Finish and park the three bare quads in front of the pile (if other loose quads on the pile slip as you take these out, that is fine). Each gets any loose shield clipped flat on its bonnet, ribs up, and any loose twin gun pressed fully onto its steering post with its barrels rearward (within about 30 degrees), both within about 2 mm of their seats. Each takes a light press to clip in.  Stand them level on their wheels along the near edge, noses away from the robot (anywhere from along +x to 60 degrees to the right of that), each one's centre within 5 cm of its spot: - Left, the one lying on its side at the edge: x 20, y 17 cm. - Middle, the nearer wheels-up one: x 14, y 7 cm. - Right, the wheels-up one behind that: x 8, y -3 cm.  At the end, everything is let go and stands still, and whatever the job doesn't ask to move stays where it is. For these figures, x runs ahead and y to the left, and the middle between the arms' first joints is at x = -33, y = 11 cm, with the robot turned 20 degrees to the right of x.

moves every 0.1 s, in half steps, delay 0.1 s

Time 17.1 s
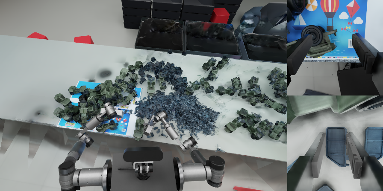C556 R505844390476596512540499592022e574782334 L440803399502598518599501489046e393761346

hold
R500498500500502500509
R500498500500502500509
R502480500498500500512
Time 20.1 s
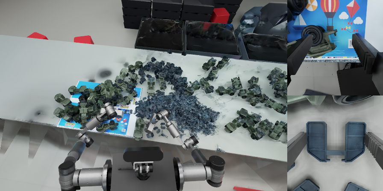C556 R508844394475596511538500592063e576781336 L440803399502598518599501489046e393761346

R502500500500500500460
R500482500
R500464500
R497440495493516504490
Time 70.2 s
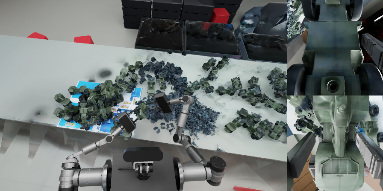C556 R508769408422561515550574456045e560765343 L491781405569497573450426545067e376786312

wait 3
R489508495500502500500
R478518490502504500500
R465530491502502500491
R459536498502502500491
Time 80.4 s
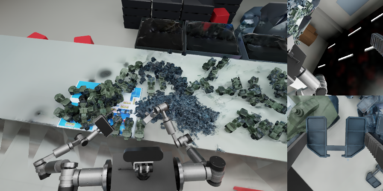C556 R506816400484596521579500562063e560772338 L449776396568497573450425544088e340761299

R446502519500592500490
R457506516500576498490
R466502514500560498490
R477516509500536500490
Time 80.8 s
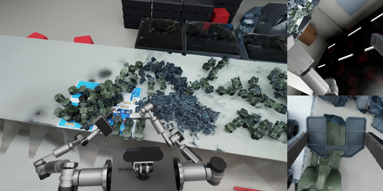C556 R496817404499597526600500501063e545762337 L449776396568497573450425544088e340761299

R489530503502512500490
R498522501
R500506500
hold
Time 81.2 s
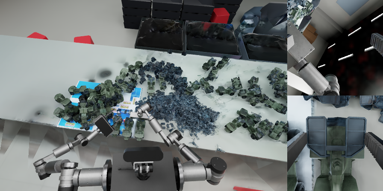C556 R494821405502596526599501490063e542758337 L449776396569497573450425544088e340762299

hold
R502512499
R505522497500502498490
R503524497
R500522498
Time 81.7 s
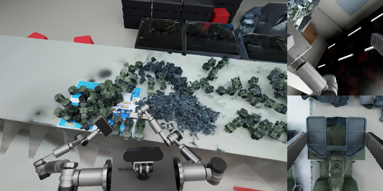C556 R494823405502596527599501489063e542759337 L449776396568497573450425544088e340762299

R500520500
R500518500
R500508500
hold
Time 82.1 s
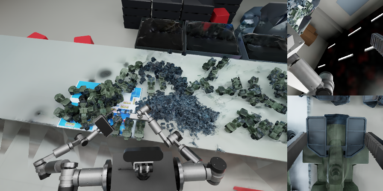C556 R494826405502596527599501489063e542760336 L449776396568497573450425544088e340762299

hold
hold
R500500498498500500514
R500500498498500500510
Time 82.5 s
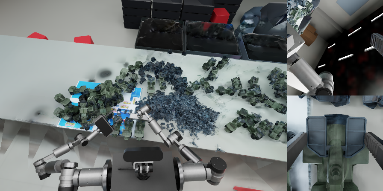C556 R494827405503596527599500489065e542759336 L449776396568497573450425544088e340762299

R502478499500500500507
R500456500
R540458487500494500494
R582462477500486500494
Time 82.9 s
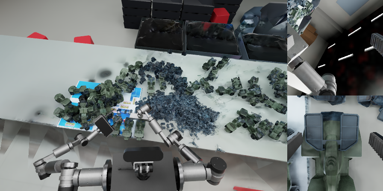C556 R496821404502596527599500490072e544761336 L449776396568497573450425544088e340762299

R608480471500484500489
R622496465498484500491
R629502462498484500488
R630498467500484500491
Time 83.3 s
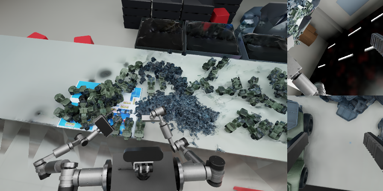C556 R519817398500596527600500503059e558777331 L449776396568497573450425544088e340762299

R629502464498482500488
R625502463498482500491e583542473
R626502459500482500490e586538468
R625506455500482500493
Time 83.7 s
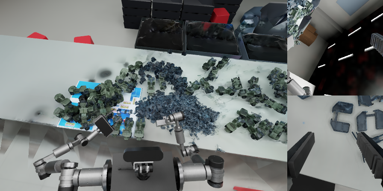C556 R546817389496596526598499518045e577787325 L449776396568497573450425544088e340762299

R621510452498480500493
R622512450498480500495
R616516447500480500495
R617520443500480500500
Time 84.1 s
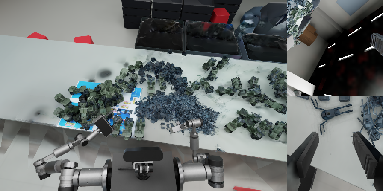C556 R572819379492597525594499533037e597793315 L449776396569497573450425544088e340762299

R615524436498478501500
R609526435498478501500
R609528435498478500500
R610530433500478500500
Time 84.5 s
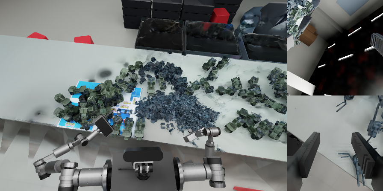C556 R596824365487597522587500550035e617794297 L449776396569497573450425544088e340762299

R584546451500484500500
R557560469498488500500
R526558488498494500500
R501550504
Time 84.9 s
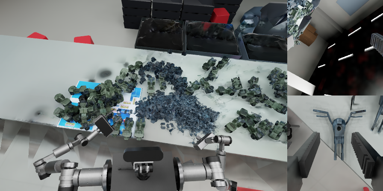C556 R611834356485597521580499560035e627790279 L449776396569497573450425544088e340762299

R495526505
R500508502
hold
hold
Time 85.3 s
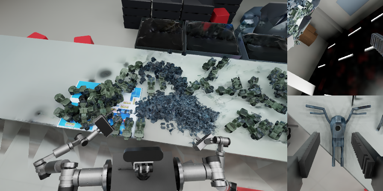C556 R611839357485597521580500560035e626790277 L449776396569497573450425544088e340762299

hold
R499514506500500502494
R498528508500500502494
R500524508500500500495
R499518506
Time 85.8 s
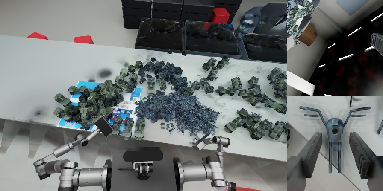C556 R611842358485597521580500560030e626791277 L449776396569497573450425544088e340762299

R499508504
hold
R500502500500500500472
R500500500500500500472
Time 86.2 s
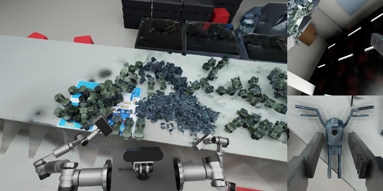C556 R611844358485597521580500560023e625791277 L449776396569497573450425544088e340762299

R500500500500500500483
R500500500500500500483
R500500500500500500483
R500482500
R500462500
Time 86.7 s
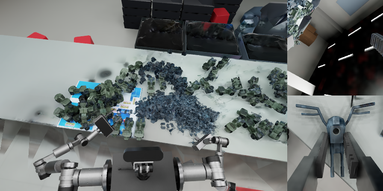C556 R611843358485597520580500560017e625791277 L449776396569497573450425544088e340762299

R464456514500506500490
R428456525500514500490
R403462531502518500490
R390470536502520500490
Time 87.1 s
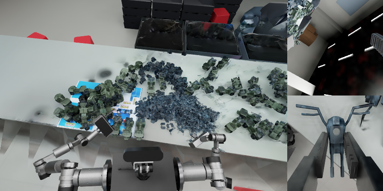C556 R601835361486597521584500554017e620793285 L449776396569497573450425544088e340762299

R385474539502518500490
R385472539500518500490
R383472539500518500490
R383472539502520500490
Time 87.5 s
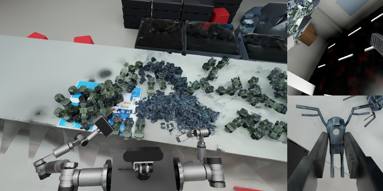C556 R577829369490597523592500540017e602797300 L449776396569497573450425544088e340762299

R384472537502520500490
R385472537500520500490
R385472537500520500490
R384472537502518500490
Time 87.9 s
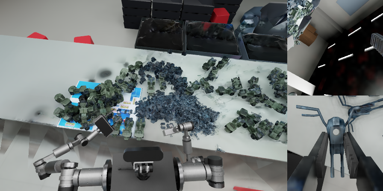C556 R553824377493597525597500525017e582794312 L449776396569497573450425544088e340762299

R384472537502518500490
R384472537500520500490
R388472536500520500490
R384470537502518500490
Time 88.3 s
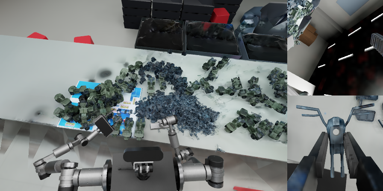C556 R528819385497597525600501509017e562785320 L449776396569497573450425544088e340762299

R386470535502518500490
R384470535502520500490
R397478532500518500490
R408480530500514498490
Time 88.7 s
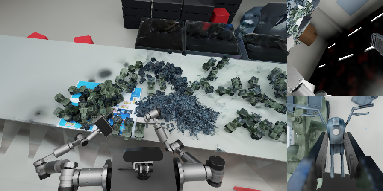C556 R504814392501596526600501494017e545772327 L449776396569497573450425544088e340762299

R442502518502508500490
R477524509
R493518502
R500504500
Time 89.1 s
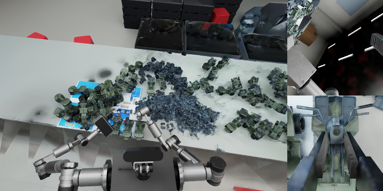C556 R493815396502596527599501489017e539762330 L449776396569497573450425544088e340762299

hold
hold
hold
R498510500502504499490
R496520501502508499490
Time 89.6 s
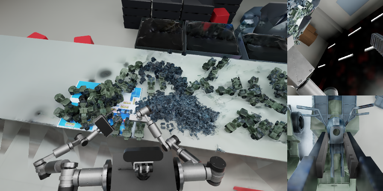C556 R493815396503596527599501488017e539762330 L449776396569497573450425544088e340762299

R498518501502506499490
R498518500
R498518500
R500516500
